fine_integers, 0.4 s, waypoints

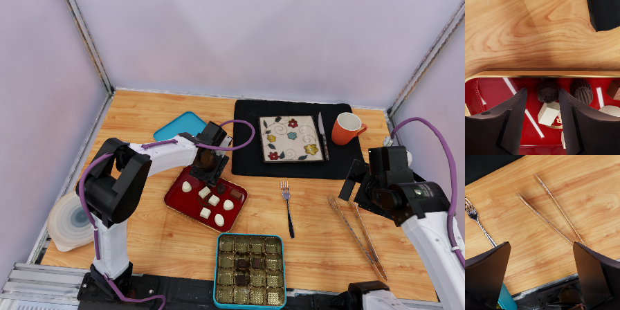R 234 -305 190, 55 -23 -80, -36 -93 2, 84. L 349 115 21, 33 -13 -93, -37 -93 0, 42. Camera -110 20 847, 56 2 -83, 8 -100 3
23445,-30548,19045,28174,-5220,9231,8440,34859,11476,2126,29695,-5644,5466,4197

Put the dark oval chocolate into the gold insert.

23457,-30555,19058,28167,-5223,9241,8440,34810,11479,1990,29720,-5655,5427,3907
